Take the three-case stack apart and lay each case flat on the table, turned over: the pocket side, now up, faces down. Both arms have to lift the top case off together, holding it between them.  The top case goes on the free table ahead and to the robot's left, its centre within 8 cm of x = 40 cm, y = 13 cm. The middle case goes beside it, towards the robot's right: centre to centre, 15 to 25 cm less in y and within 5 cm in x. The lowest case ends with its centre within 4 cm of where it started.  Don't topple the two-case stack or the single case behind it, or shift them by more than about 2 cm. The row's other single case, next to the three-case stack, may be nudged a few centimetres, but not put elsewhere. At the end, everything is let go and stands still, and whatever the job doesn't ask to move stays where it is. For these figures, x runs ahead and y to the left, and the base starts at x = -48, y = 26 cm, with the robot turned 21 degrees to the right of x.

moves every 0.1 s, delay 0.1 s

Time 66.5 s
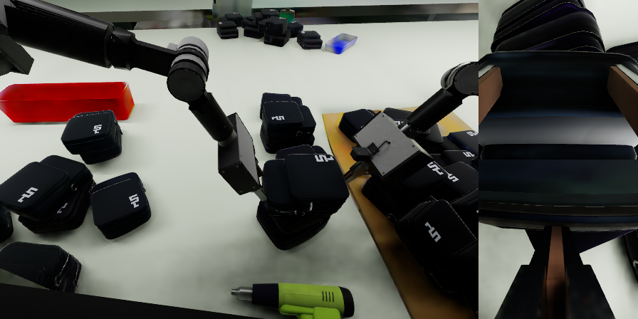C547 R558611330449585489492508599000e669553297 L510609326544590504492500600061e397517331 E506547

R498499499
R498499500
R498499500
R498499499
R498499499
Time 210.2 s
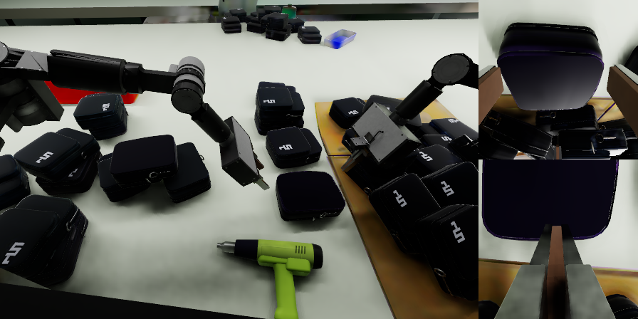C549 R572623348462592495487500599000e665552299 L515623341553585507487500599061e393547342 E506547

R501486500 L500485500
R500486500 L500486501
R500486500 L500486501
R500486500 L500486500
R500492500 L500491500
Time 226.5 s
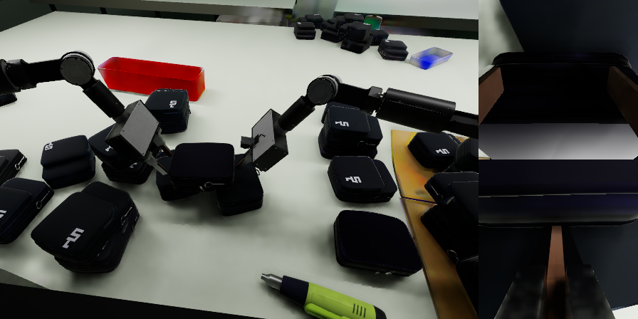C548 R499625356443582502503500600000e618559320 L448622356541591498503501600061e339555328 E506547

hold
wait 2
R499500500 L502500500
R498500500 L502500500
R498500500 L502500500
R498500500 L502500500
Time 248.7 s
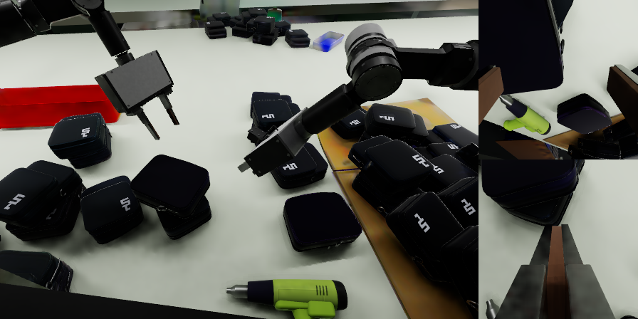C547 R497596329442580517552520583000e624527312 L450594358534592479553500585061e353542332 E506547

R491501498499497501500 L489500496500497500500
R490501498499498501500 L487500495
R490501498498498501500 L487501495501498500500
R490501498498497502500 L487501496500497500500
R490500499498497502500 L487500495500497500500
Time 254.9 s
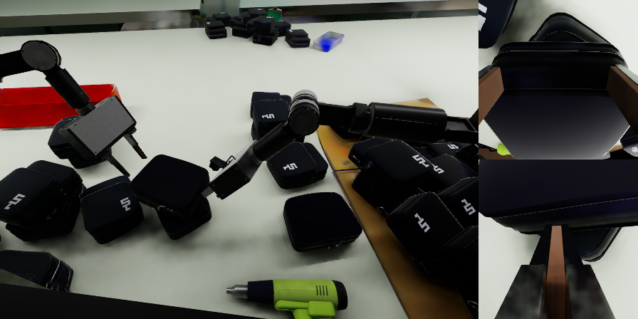C547 R475618326433574497534534588000e609557319 L426616347537591485537500593061e325555318 E506547

R501504500 L500504499
R500503501 L499504500
R500504501 L499504500
R500504500 L500504500
R500503500 L500503500
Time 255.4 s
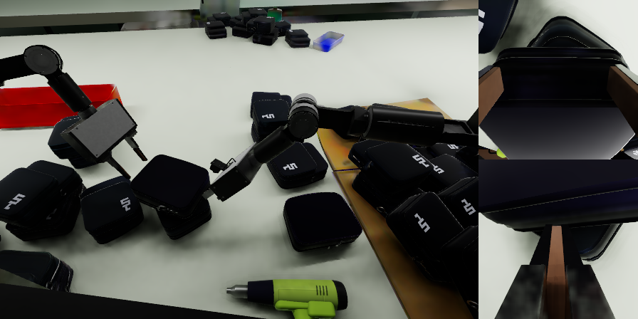C547 R475620327433574497534534588000e609558319 L426618347537591485537500593061e324556317 E506547

R500503500 L500503500
R500503500 L500503500
R500503500 L500503500
R500503500 L500503500
R500502500 L500503500
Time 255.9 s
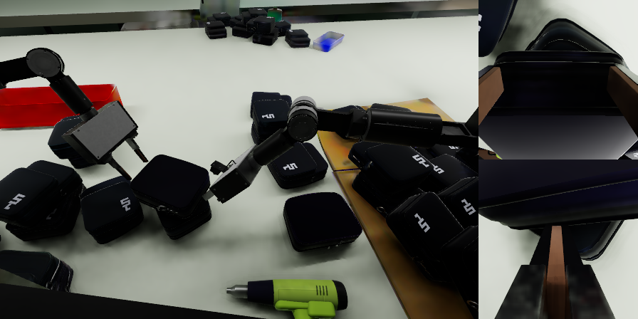C547 R475622326433574497534534588000e609559319 L426619347537591485537500593061e324557318 E506547

R500502500 L500503500
hold
R499501500 L501501499
R498501501 L502501499
R498501501 L502501499
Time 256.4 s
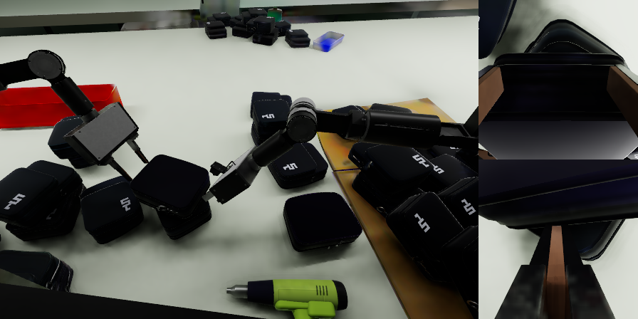C547 R475623327433574497534534588000e608560319 L426620347537591485537500593061e324557318 E506547

R498501501 L502501499
R498501501 L502501499
hold
hold
hold
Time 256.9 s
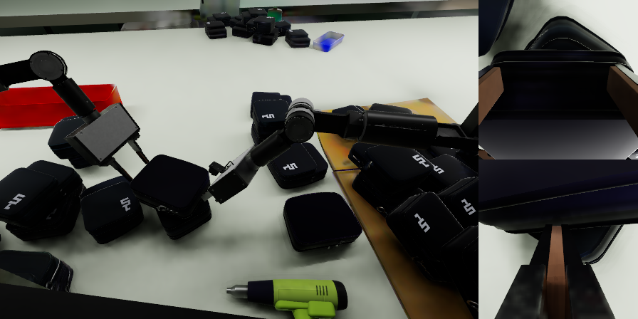C547 R474623327433574497534534588000e607560319 L427621346537591485537500593061e325557318 E506547

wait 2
R499501500 L501501499
R498501501 L502501499
R498500501 L502500499
R498500501 L502500499
R498500501 L502500499
R497500501 L503500499
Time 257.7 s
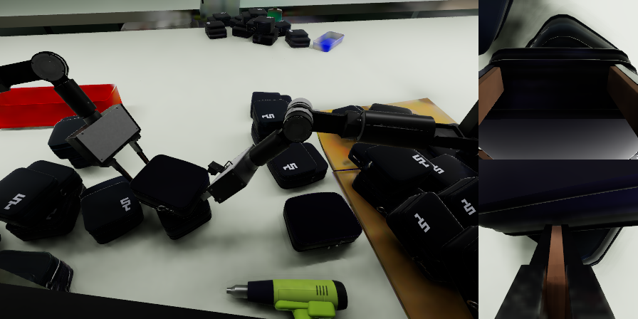C547 R473623327433574497534534588000e607560319 L428621346537592485537500593061e325557318 E506547

R497500500 L503500499
R498500500 L502500499
L502500499
hold
hold
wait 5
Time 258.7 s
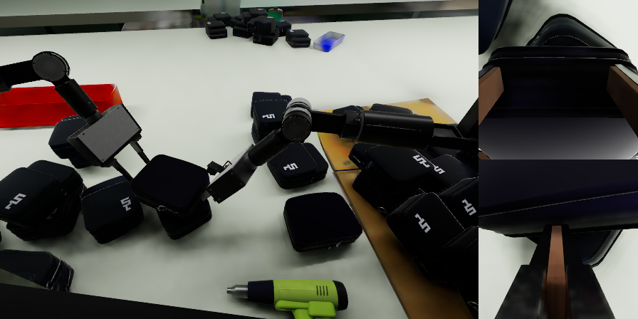C547 R473623327433575497534534588000e606560319 L428621346537592485537500593061e326557319 E506547

hold
hold
hold
hold
hold
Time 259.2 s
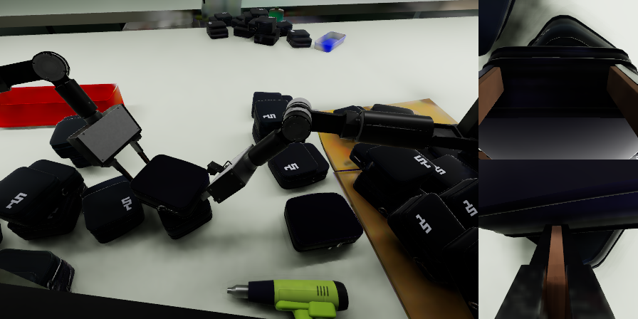C547 R473623327433575497534534588000e606560319 L428621346537592485537500593061e326557319 E506547

hold
R498500501
R498500501 L502499499 B501502494
R498496500 L502496499 B501502494
R497493500 L502493499 B501502494
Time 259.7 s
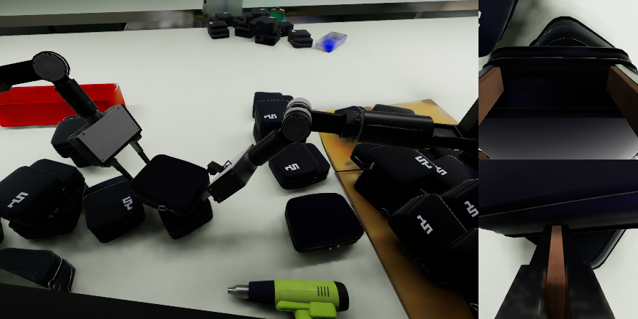C547 R473623327434575497534534588000e606560320 L428621346537592485537500593061e326557319 E506547

R502491502501501500500 L506492502 B501502493
R506491503501502500500 L511491504500501499500 B501502491
R506492503501502500500 L512492504 B501502489
R507495503501503500500 L512495505500502500500 B501502485
R509497504501503499500 L514497505 B501502483
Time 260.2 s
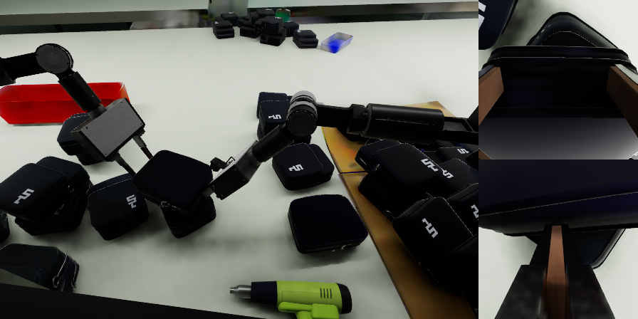C547 R475620328434575499536533587000e608556320 L431618348536592485539500592061e329555321 E506547

R509497504502502499500 L515498505499502500500 B501502480
R509497504502502499500 L514498505499503500500 B501502477
R509497503501503499500 L515498505500503499500 B501502474
R505498502 L510498503 B502501471
R505498503501501500500 L510499503500501500500 B501501468
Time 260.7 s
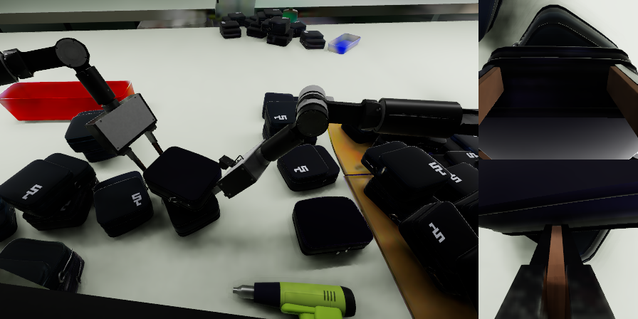C547 R480620329436577504541530586000e612552319 L437617351535592483543500590061e336553326 E506547

R507498504502502500500 L513499505500502500500 B502501465
R509499504502503499500 L514499505499502500500 B502501462
R509499504501503499500 L515499505499502500500 B502501459
R509498504501502500500 L515499505500503499500 B502501457
R509498503502502500500 L514499505 B502501454
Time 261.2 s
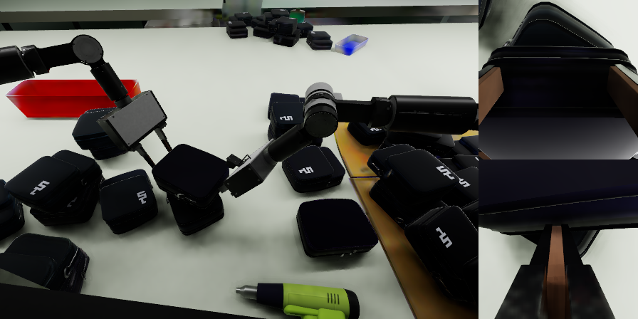C547 R487620336438578509546527584000e617548321 L445617360534592481548500587061e345553337 E506547

R506499503 L511499503499501500500 B502501451
R506499503501502499500 L511499503499502500500 B502501449
R507498503501503499500 L513499504 B502500446
R508498504501502499500 L514500505500502500500 B502500446
R509499504502502499500 L515500505500503500500 B501500445
